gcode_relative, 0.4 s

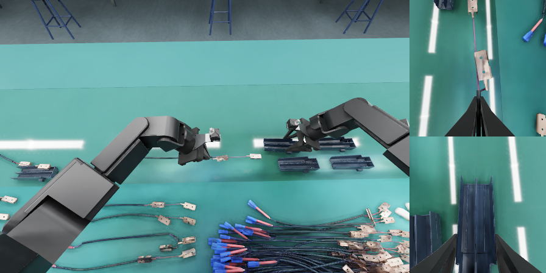R 526 -274 31, 3 50 -86, 100 -6 -1, 46. L 450 23 90, -4 -58 -82, -100 1 4, 5. Base. Camera 219 26 617, 50 0 -87, 0 -100 0

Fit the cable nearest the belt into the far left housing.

T1 G91 G1 X0.1 Y-1.4 Z-1.2 A-0.1 B-0.1 C1.3 S39.5
T2 G91 G1 X19.4 Y-43.4 Z1.6 A-0.4 B1.8 C-0.1 S0.0
